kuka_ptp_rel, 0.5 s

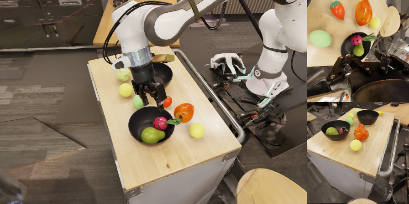R joints 8 26 -11 -88 32 105 -34, 655 105 129, -9 43 -90, -34 83 44, 80. Camera 843 557 728, -25 -60 -76, -92 38 0

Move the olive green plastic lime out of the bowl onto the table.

PTP_REL {A1 -0.94, A2 2.95, A3 0.36, A4 4.23, A5 1.03, A6 -1.68, A7 0.70}
GRIP(80.3)
